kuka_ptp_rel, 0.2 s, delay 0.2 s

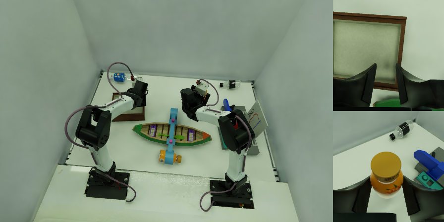R joints 35 113 71 13 65 27, 474 -157 142, 82 -53 -21, -54 -84 0, 60. L joints -19 99 67 -19 -25 -22, 424 220 104, 68 20 -71, 22 -97 -6, 41. Camera -195 21 944, 56 2 -83, 7 -100 2

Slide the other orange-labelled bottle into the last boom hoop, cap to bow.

R: PTP_REL {A1 0.00, A2 -0.03, A3 -0.06, A4 0.17, A5 -0.04, A6 -0.11}
R: GRIP(19.6)
L: PTP_REL {A1 0.12, A2 -0.10, A3 -0.12, A4 0.35, A5 0.03, A6 0.28}
L: GRIP(40.4)
